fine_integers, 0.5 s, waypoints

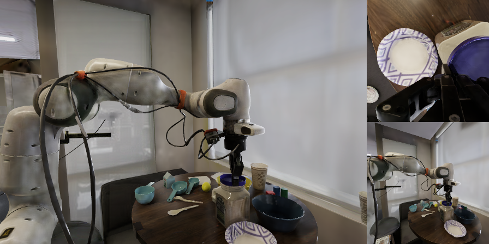R 584 -91 177, -1 0 -100, 53 85 0, 4. Camera 165 -555 427, 44 90 -7, 90 -44 -2
58421,-9128,17684,-8618,-30059,13,376

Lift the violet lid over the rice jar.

58878,-9114,17175,-8942,-30090,-55,0
